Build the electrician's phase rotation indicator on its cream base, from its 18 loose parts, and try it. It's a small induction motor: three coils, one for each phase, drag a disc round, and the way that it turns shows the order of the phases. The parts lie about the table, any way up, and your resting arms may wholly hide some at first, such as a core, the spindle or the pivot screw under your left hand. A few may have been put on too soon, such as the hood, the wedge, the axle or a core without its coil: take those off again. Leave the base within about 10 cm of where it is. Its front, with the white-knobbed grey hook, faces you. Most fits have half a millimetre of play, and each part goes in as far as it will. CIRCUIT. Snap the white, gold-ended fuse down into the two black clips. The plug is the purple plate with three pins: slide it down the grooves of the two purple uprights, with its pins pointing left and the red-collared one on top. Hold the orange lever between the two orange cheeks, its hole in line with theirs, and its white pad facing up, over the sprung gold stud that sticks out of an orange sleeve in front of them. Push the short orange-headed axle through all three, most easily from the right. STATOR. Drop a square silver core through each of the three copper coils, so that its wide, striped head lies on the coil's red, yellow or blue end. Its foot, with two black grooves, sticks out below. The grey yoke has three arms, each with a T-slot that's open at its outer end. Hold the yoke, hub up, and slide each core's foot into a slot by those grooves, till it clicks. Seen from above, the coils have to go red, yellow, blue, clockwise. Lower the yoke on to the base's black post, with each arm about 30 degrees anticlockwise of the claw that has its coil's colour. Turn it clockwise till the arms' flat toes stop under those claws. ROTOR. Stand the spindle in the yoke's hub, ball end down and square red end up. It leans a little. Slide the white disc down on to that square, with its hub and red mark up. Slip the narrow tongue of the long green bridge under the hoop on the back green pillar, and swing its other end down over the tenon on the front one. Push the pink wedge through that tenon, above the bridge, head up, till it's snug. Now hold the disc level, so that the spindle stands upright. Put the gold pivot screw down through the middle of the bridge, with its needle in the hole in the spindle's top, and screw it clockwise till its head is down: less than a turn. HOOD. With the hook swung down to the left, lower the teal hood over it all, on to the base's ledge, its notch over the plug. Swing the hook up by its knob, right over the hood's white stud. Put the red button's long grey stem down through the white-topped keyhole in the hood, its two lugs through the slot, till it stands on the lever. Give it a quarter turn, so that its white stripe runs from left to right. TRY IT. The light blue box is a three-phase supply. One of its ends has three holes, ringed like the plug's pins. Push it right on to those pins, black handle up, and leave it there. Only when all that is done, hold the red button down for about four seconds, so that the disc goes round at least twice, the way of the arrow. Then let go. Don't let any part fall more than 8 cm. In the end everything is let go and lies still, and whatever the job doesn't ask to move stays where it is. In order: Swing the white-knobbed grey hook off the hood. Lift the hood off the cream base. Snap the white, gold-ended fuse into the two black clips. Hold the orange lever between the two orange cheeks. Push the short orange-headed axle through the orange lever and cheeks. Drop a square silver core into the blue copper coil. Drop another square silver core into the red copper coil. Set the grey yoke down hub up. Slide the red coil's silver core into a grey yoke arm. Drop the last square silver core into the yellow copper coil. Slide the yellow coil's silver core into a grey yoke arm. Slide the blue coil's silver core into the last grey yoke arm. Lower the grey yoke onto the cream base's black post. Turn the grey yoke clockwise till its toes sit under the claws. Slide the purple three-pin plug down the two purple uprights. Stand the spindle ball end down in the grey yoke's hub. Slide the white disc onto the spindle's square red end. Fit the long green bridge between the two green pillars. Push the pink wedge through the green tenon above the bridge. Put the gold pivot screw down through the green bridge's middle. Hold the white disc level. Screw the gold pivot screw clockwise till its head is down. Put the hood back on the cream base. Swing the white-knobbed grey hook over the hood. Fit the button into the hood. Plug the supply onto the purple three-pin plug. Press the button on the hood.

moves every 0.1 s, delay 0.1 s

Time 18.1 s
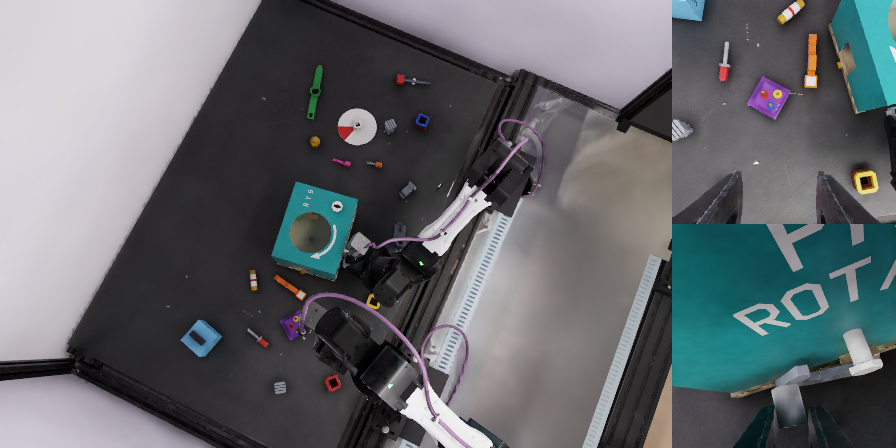C578 R511838294429569515547531583013 L497775252459587527555500584031

R497505496513500500500
R497505496513500500500
R497505497513500500500
R498505497513499501500
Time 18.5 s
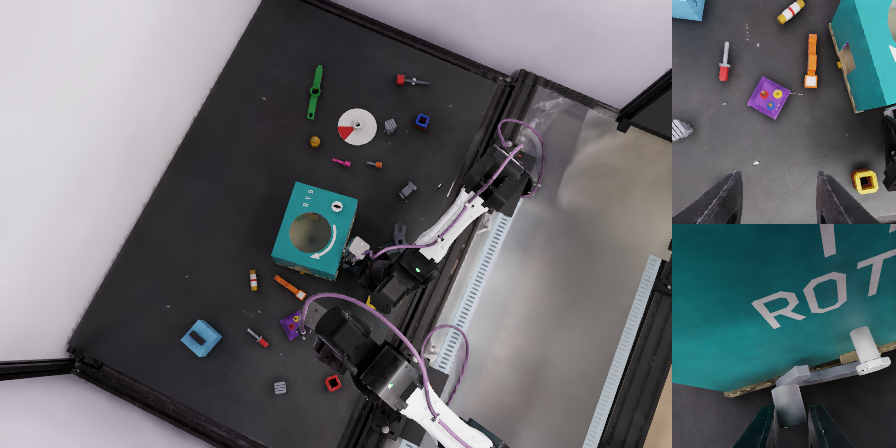C578 R511838293431569521548523585013 L497775252459587527555500584031

R498505497513499501500
R498506497513499500500
R498506497514499500500
R498506498514499500500
